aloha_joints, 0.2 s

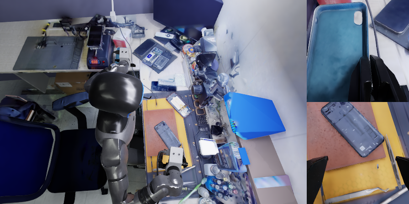R joints -26 -65 4 -30 25 45 73, 217 -125 110, 5 64 -77, 99 -11 -2, 82. L joints 50 15 61 -38 -87 28 59, -39 439 74, 0 82 -58, 100 -2 -4, 3. Camera 135 -167 800, -1 40 -92, 100 2 0
[0.878, 0.255, 1.072, -0.655, -1.515, 0.486, 1.035, 0.03, -0.446, -1.127, 0.074, -0.529, 0.437, 0.787, 1.276, 1.00]

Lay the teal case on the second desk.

[0.856, 0.354, 1.093, -0.438, -1.562, 0.506, 0.992, 0.00, -0.627, -1.115, 0.294, -0.483, 0.408, 0.718, 1.299, 1.00]
